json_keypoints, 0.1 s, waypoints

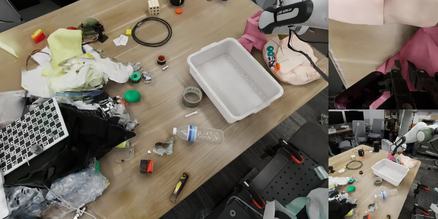R 652 -504 58, 31 -25 -92, 18 96 -20, 11. Camera 310 406 826, 35 -28 -89, -62 -78 0
{"arm": {"points": [615.1, -474.2, 168.3, 649.0, -519.2, 61.2, 654.5, -489.5, 54.9]}}

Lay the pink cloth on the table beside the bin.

{"arm": {"points": [618.0, -476.2, 164.2, 652.1, -540.9, 62.8, 664.6, -473.2, 48.2]}}
